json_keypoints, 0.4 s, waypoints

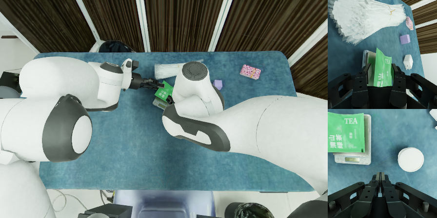R 511 -19 99, 4 8 -100, -36 -93 -9, 1. L 641 85 58, 16 -84 -52, -20 -55 81, 37. Camera 208 -4 847, 37 6 -93, 11 -99 -2
{"right": {"points": [505.9, -29.3, 218.4, 514.6, -9.5, 99.9, 506.9, -29.4, 98.0]}, "left": {"points": [621.2, 185.3, 120.7, 634.9, 69.5, 80.7, 646.5, 100.5, 34.8]}}

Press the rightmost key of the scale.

{"right": {"points": [528.9, 7.0, 163.8, 535.7, 24.3, 44.8, 528.1, 5.6, 43.4]}, "left": {"points": [648.5, 250.6, 152.6, 661.0, 133.7, 115.4, 673.3, 163.5, 68.8]}}
